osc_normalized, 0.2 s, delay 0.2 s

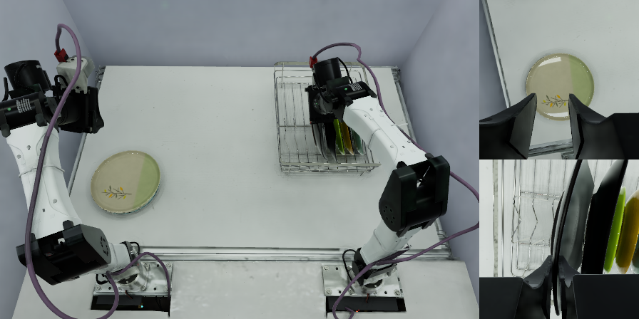R 410 -187 186, 58 6 -82, 11 -99 1, 6. L 307 378 308, 69 -13 -72, -18 -98 0, 36. Camera -164 16 962, 49 1 -87, 1 -100 0

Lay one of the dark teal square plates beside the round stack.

[-0.007, 0.031, 0.083, -0.013, 0.010, 0.001, 1.00, 0.000, 0.000, 0.000, 0.000, 0.000, 0.000, 0.18]
